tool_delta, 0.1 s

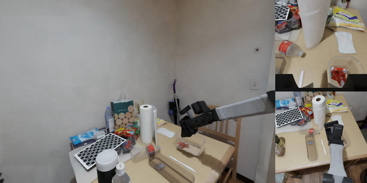R 273 377 632, -49 59 64, 74 -11 66, 32. Camera 525, -1 14 99, 100 4 0

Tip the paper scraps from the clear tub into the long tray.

R484507499504504498501
